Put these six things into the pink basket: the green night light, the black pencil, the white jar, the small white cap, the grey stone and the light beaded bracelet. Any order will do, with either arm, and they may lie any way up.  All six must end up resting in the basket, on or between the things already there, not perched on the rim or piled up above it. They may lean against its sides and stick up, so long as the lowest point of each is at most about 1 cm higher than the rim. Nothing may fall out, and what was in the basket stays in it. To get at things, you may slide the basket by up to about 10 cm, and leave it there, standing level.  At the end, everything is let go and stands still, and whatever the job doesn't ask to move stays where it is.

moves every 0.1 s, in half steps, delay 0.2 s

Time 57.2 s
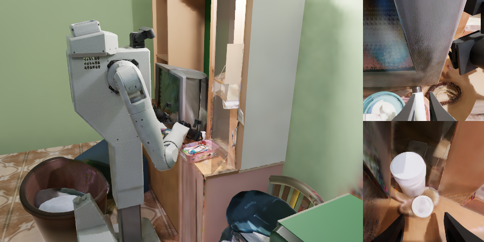C520 R531711750555560558571502430045e472681614 L485684753575558531537501407015e338650760

R498494506
R499496504
R499498502
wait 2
R512518513
R522536522
R519534516
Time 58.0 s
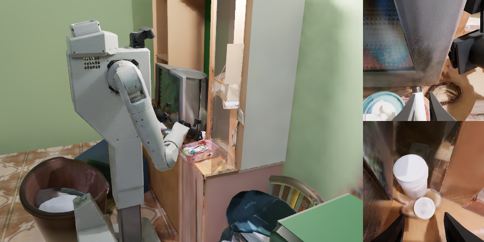C520 R531711751555559559572503431045e473681614 L485684753575558531537501407015e338650760

R513520510
R506516507
R504514506
R503514503
R504508500500500500495
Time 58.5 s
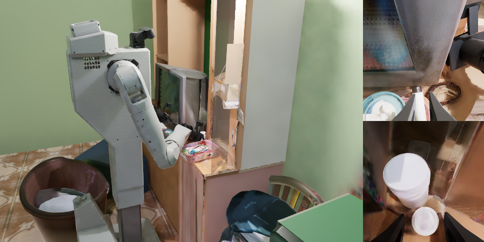C520 R535717754555559559572503431045e474680618 L485684753575558531537501407015e338650760

R503504499500500500495
R501502498500500500490
R501502498500500500490
R501502498500500500490
R501502498500500500490
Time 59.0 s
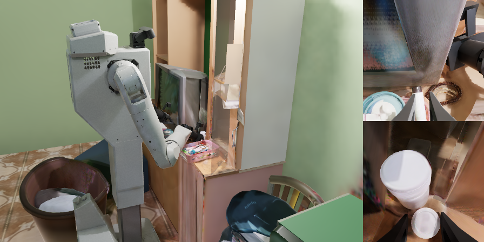C520 R535718755554559559572503431034e474680618 L485684753575558531537501407015e338650760

R501502498500500500490
R500500500500500500495
R500500500500500500495
R486478486500500500495
R473458470500500500505
